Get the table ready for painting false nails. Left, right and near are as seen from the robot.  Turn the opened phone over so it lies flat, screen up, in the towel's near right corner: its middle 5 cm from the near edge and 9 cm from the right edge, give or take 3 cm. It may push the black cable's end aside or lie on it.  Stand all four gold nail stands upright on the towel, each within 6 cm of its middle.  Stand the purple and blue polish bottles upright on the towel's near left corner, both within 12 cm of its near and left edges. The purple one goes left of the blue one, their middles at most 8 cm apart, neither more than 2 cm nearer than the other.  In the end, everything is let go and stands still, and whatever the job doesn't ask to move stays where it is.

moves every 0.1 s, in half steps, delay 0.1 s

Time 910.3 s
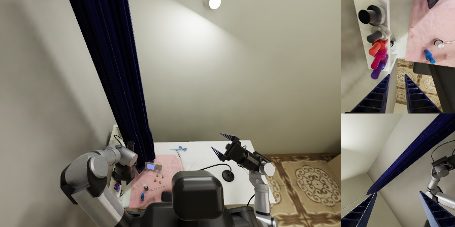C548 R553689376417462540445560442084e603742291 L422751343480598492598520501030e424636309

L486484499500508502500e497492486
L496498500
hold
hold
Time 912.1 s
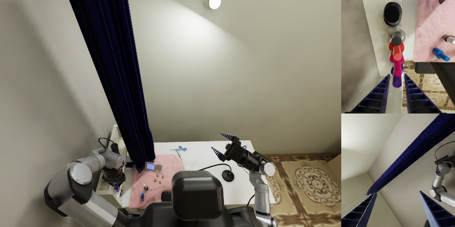C548 R553689376417462540445560442084e603742291 L413757342491599494600508497030e411641303

hold
L500502500500500500492
L500502500500500500492
L500500500500500500484
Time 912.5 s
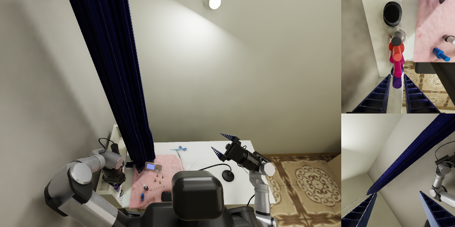C548 R553689376417462540445560442084e603742291 L413758342491599494600508497023e411641304

L500500500500500500485
L500500500500500500488
L500500500500500500489
L500500500500500500493
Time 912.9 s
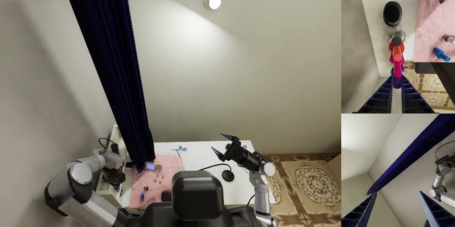C548 R553689376417462540445560442084e603742291 L413758342491599494600508497016e411641304

L500500500500500500493
L506496498500500500493
L512494497
L516494495
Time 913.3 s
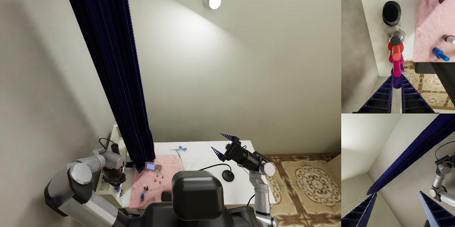C548 R553689376417462540445560442084e603742291 L414757341492599494600508497016e412640304

L518498495
L516500497500500502490
L514500497
L512500497
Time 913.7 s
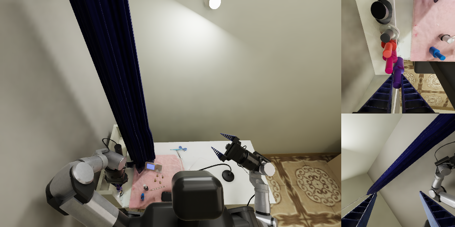C548 R553689376417462540445560442084e603742291 L417757341491599494600509498016e414639304

L512502497498500502490
L512502499
L510500499
L508498499
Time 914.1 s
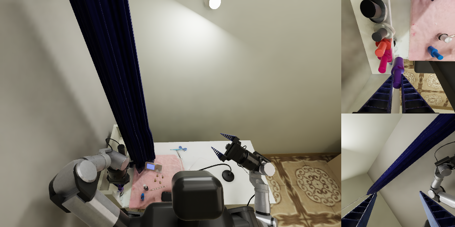C548 R553689376417462540445560442084e603742291 L419757340490599493599510497016e415638306

L508498499
L508498501500500502490
L508498501
L508500501
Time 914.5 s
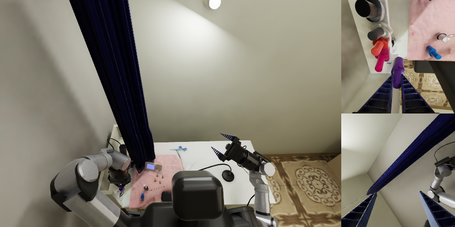C548 R553689376417462540445560442084e603742291 L421757340489599493599511497016e417638306

L506500498
L506500500
L506498500
L506496500
